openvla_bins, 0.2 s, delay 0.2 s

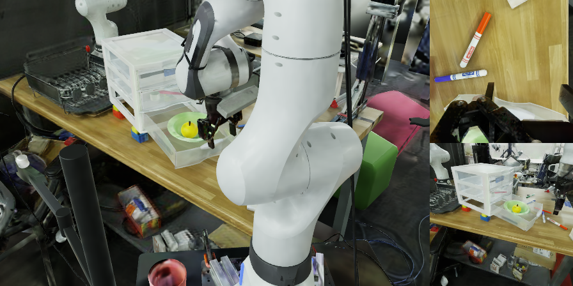R 24 -9 1179, 10 80 59, -76 44 -47, 75. Camera 793, 0 -84 -54

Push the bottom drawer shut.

125 139 145 137 126 143 233
